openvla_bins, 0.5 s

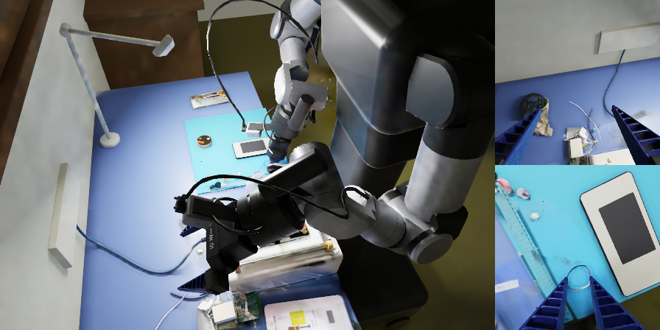R 72 -8 1110, -29 59 75, 19 -73 65, 32. L -113 166 624, -81 45 37, -9 -72 68, 103. Camera 846, 0 -66 -75

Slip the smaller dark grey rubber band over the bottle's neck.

128 128 127 128 128 128 67 128 128 128 128 128 128 255
